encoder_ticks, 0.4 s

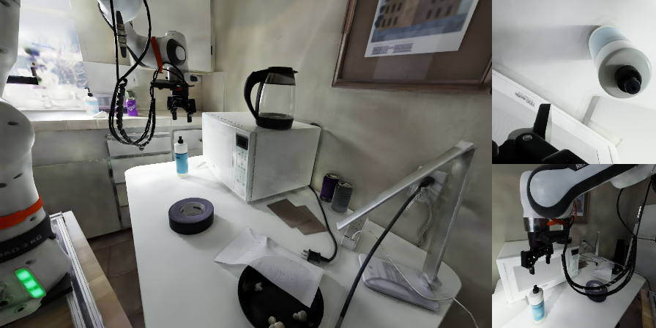R joints 17 16 14 -102 -6 119 17, 556 311 292, 2 0 -100, -25 97 0, 88. Camera 72 -521 460, 70 61 -37, 67 -74 6
2238,2225,2209,887,1977,3401,2246,88

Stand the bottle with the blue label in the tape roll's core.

2260,2315,2207,1003,1965,3358,2278,88
